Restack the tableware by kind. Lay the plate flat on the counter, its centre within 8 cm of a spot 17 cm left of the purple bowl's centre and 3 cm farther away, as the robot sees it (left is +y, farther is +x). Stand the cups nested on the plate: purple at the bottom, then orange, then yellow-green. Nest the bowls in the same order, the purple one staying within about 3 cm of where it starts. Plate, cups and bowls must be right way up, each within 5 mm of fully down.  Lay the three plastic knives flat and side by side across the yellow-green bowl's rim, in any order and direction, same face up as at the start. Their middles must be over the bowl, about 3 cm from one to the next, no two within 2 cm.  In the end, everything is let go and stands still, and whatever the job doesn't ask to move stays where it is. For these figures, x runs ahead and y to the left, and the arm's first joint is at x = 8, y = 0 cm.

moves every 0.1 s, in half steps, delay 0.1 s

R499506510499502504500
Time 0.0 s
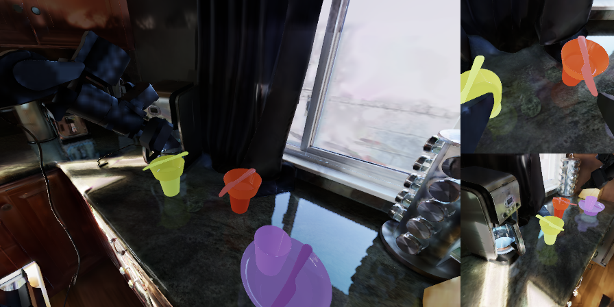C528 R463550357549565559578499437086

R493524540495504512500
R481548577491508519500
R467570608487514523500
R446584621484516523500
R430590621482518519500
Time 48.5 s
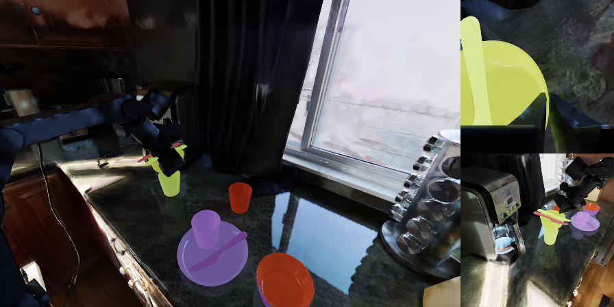C528 R458581382525585547561524424000

R608508453500522500500
R634510430500528500500
R650512407500534500500
R660512381500538500500
R661514357500540500500
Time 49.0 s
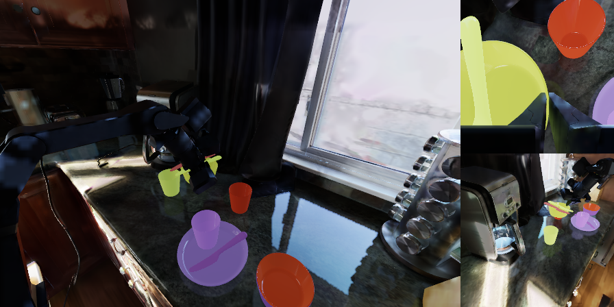C528 R489584365535585540541524412000

R650516336500540500500
R635516320500540500500
R615516312500538500500
R591516315499536499500
R567516328499530499500
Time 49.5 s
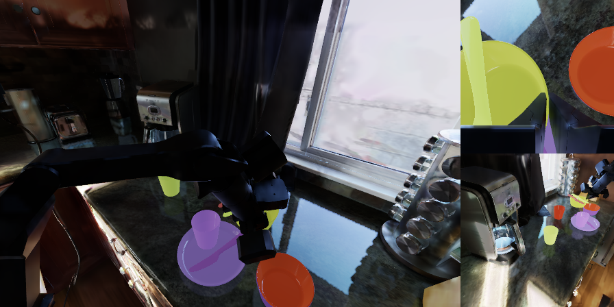C528 R523589322546585525508524403000

R547512356501524499500
R529508388501518499500
R515506436500512500500
R506502476
hold
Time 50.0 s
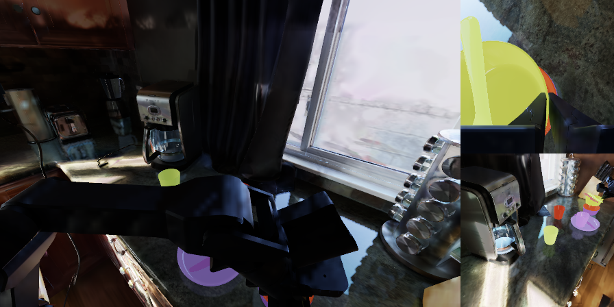C528 R532591294550585517491524403000

hold
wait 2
R499510499503500497500
R499522501
R500520500503498497500
R500518500
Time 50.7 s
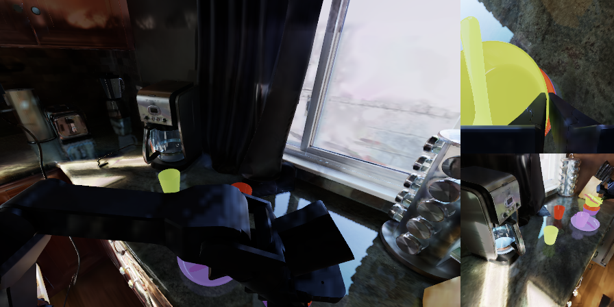C528 R532594294551584518492526404000

R500522500
R500530500
R500532500
R503528500
R503530500
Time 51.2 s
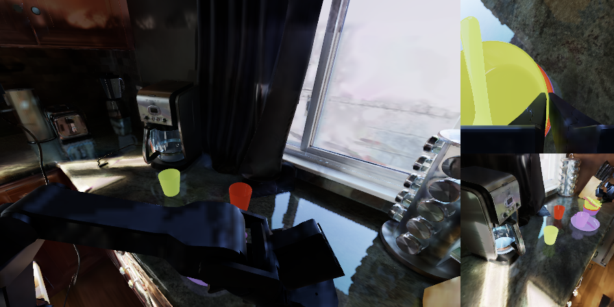C528 R531600294552584519492527404000

R500530500
R500522500
R500510500
R500506500
R500506500
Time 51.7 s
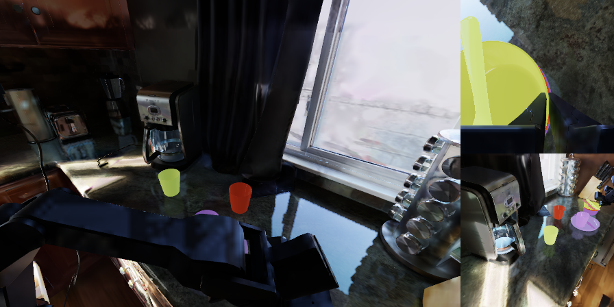C528 R532605294552584519492527404000

hold
R500500500499500501514
R500500500499500501514
R500500500500500500512
hold
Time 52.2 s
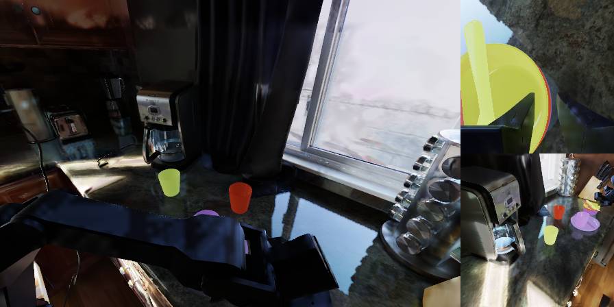C528 R532606294551584519492526404015

hold
hold
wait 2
R500488500
R500476500
R500468500
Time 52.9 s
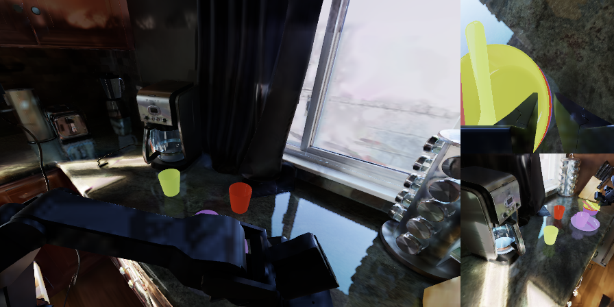C528 R532604294551584519492526404013

R499470499
R497474500
R499474501
R499472501
R500470500
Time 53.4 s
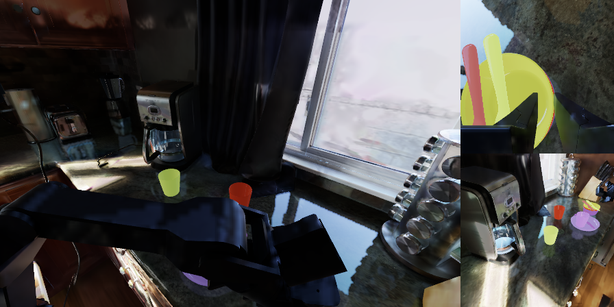C528 R531597294552584519492526404013

R500476500
R500486500500500500520
R500492500500500500520
R500498500500500500508
hold
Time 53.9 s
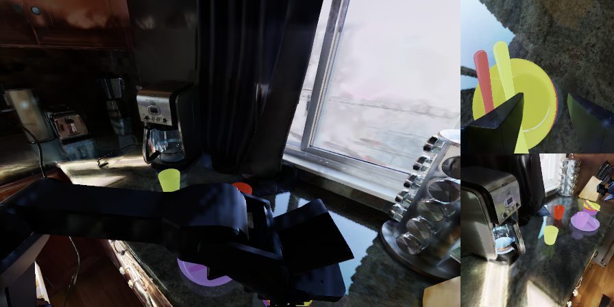C528 R532593294552584519492526404034

hold
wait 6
R497498503
R491500510497496497500
R480500522496490496500
R469502534494484495500
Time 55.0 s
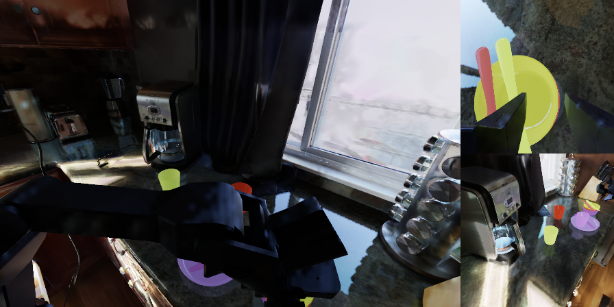C528 R530593295552583519494525403032

R457506542493480493500
R447508546492478490500
R439514549491474489500
R430518550490472488500
R423524549490472488500
